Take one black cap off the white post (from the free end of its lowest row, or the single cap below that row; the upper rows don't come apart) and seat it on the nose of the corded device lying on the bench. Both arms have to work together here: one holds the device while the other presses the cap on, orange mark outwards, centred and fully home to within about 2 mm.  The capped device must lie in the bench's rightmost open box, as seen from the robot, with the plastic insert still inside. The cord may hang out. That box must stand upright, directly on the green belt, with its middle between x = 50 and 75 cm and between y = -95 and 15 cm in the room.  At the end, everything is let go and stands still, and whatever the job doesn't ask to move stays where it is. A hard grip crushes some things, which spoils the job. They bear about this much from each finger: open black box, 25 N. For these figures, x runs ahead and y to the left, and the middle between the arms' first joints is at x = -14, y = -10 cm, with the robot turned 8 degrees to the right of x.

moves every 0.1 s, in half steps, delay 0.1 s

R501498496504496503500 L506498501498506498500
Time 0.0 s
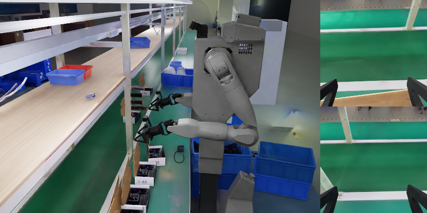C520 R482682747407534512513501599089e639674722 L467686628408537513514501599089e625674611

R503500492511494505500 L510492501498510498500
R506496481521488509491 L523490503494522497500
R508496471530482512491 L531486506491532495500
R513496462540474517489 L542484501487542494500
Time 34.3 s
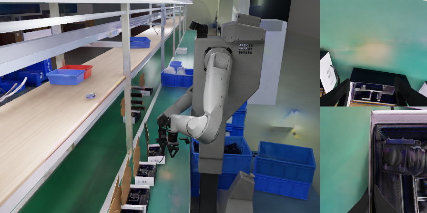C520 R508746683506583444401500489004e579666784 L520720631495600499512499401057e559634534

R498480577498506498500
R498484591498508500500
R500490597498508498500
R495490601498510500500
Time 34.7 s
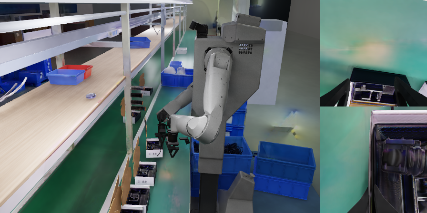C520 R506742698502582444400499495004e583660793 L520720631495600499512499401057e559634534

R496494607500510498500
R488498612500512498500
R481498617500514500500e529468535
R469498617500516500500e522474527
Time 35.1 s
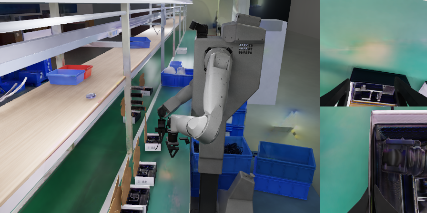C520 R503741721497582443400500504004e589652803 L520720631495600499512499401057e559634534

R462496610500516500500
R445498594500516498500
R426494584500516498500
R403490561498518500500
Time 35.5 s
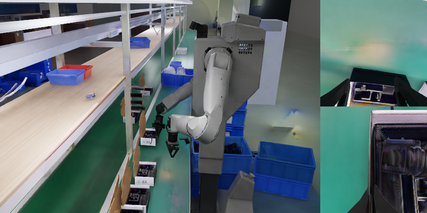C520 R495743743491583445401500517004e590649806 L520720631495600499512499401057e559634534

R386486543496518502500
R376486520496518502500
R372488504496516502500
R366486491496516502500
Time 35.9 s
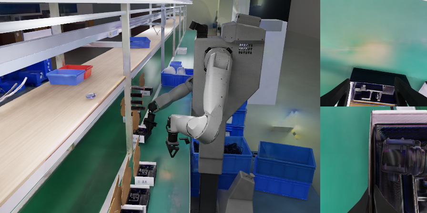C520 R478743752484583447404500528004e582651803 L520720631495600499512499401057e559634534

R365484485496516502500
R365484485498516502500e406526429
R367484485498514502500e402520426
R376486492496514501500
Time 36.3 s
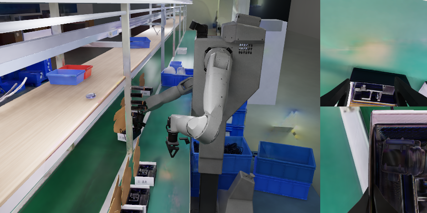C520 R454743753477583449408500540004e566657792 L520720631495600499512499401057e559634534

R387486496496512501500
R407486516498510502500
R425486532498508502500
R458494548
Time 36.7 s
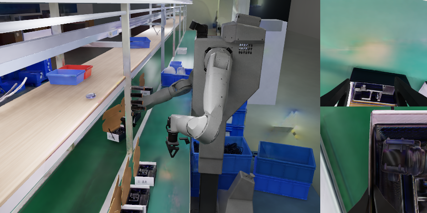C520 R433743754473583451413500548004e549658780 L520720631495600499512499401057e559634534

R479502559498504500500
R497504553
R503504542
R503498526
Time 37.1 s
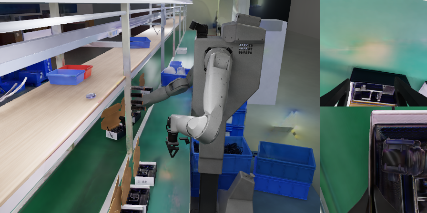C520 R429746766471583452415500552004e542655778 L520720631495600499512499401057e559634534

R500494518
R495488505
R494488499
R494486499
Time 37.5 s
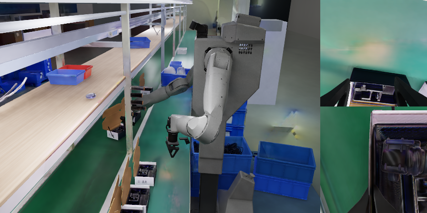C520 R430747769471583452414500552004e542655778 L520720631495600499512499401057e559634534

R494486497
R494486497
R494488497
R494488499
R496492501
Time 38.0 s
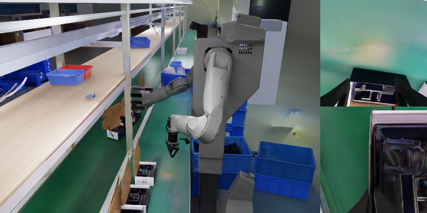C520 R430746769471582451414500552004e542654778 L520720631495600499512499401057e559634534

hold
hold
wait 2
R500508500
R500514500
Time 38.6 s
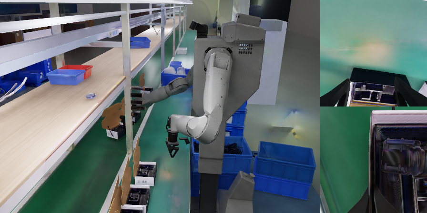C520 R429745769471582451414500551004e542654778 L520720631495600499512499401057e559634534

R500516498
R501518494
R499512490
R497510492
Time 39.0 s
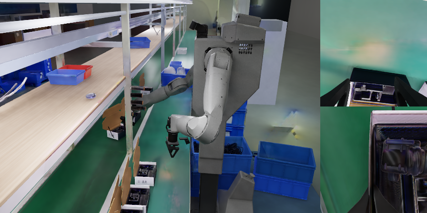C520 R430748770471582451414500552004e541654777 L520720631495600499512499401057e559634534

R498512496
R498516498
R500520498
R500500500
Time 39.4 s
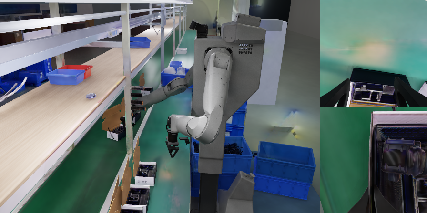C520 R429749769471582450414500551004e539654775 L520720631495600499512499401057e559634534

R500500500500500500500
R504504499
R504506499
R504506499502500498516
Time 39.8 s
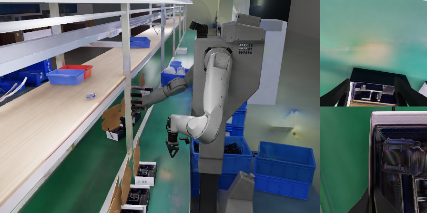C520 R429749769471581449414500550004e538654775 L520720631495600499512499401057e559634534

R504506499502500498516
R504506501502500498511
R506508499
R506508501
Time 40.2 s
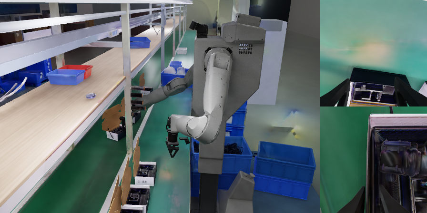C520 R428748769470581449414500550019e538654775 L520720631495600499512499401057e559634534

R504506501
R509492507
R512478513
R517456526
R522442548
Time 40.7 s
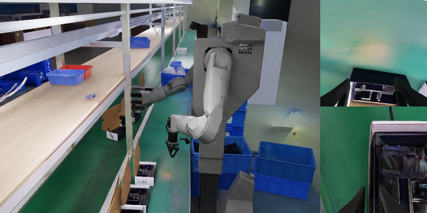C520 R428746768471581449413500550019e539654776 L520720631495600499512499401057e559634534

R531442556
R531442554
R523452539
R517462526
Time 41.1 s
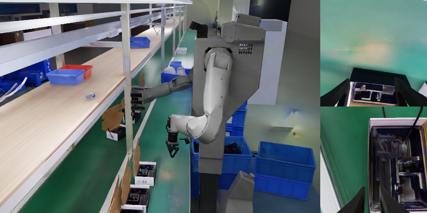C520 R433733778471581450414500550019e549651788 L520720631495600499512499401057e559634534

R511482511
R506496501
R504504498
R504502498
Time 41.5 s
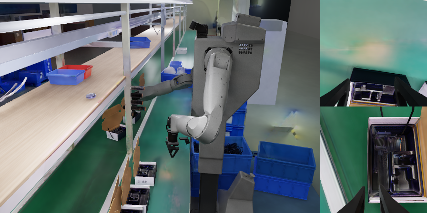C520 R434729781470582450414499551019e552650792 L520720631495600499512499401057e559634534

R501502496
hold
hold
hold
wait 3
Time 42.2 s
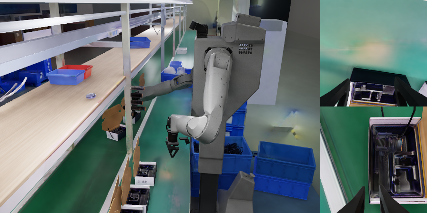C520 R434729781470581450414500550019e552650792 L520720631495600499512499401057e559634534

hold
hold
hold
hold
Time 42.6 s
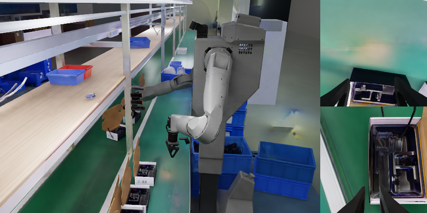C520 R434729780471581450414500550019e552650792 L520720631495600499512499401057e559634534

hold
hold
hold
hold
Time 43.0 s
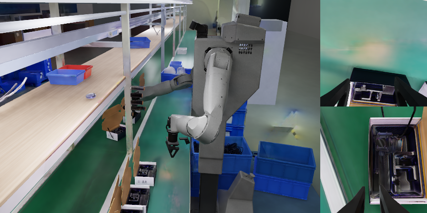C520 R434729780471581450414500550019e552650792 L520720631495600499512499401057e559634534

done
